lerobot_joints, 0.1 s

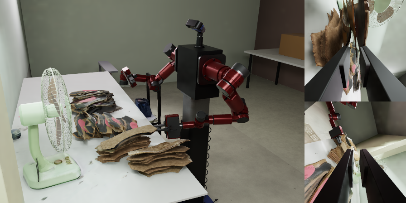R joints 131 -72 82 59 -71 92 -146, 386 -286 345, 2 100 -1, 42 1 91, 9. L joints -45 -108 127 -119 -86 -4 41, 364 161 151, 95 -29 -8, 3 -16 99, 14. Camera 944 1679 924, -32 -88 -34, -94 34 0
{"right_j1.pos": 131.3, "right_j2.pos": -71.5, "right_j3.pos": 81.7, "right_j4.pos": 58.9, "right_j5.pos": -70.9, "right_j6.pos": 91.6, "right_j7.pos": -145.8, "right_grip.pos": 12, "left_j1.pos": -45.2, "left_j2.pos": -108.2, "left_j3.pos": 127.3, "left_j4.pos": -119.4, "left_j5.pos": -86.1, "left_j6.pos": -4.3, "left_j7.pos": 41.1, "left_grip.pos": 18}

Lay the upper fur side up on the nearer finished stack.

{"right_j1.pos": 131.3, "right_j2.pos": -71.5, "right_j3.pos": 81.7, "right_j4.pos": 58.9, "right_j5.pos": -70.9, "right_j6.pos": 91.6, "right_j7.pos": -145.8, "right_grip.pos": 11, "left_j1.pos": -42.8, "left_j2.pos": -104.8, "left_j3.pos": 130.8, "left_j4.pos": -123.3, "left_j5.pos": -87.4, "left_j6.pos": -7.4, "left_j7.pos": 42.8, "left_grip.pos": 16}
